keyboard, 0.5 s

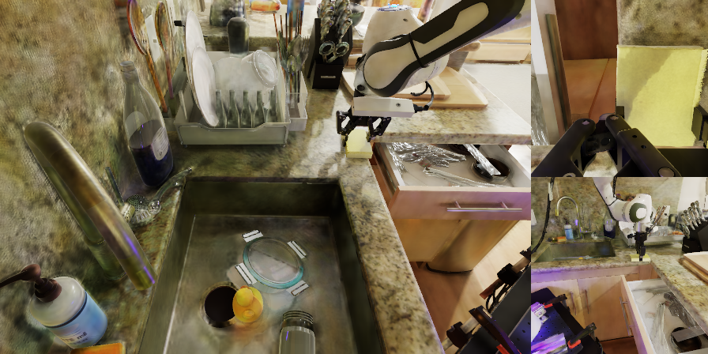R 266 503 683, 0 100 0, -100 0 4, 59. Camera 512, 1 68 73, 100 -2 0

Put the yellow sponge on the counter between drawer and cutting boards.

> d14 r30 w6 x41
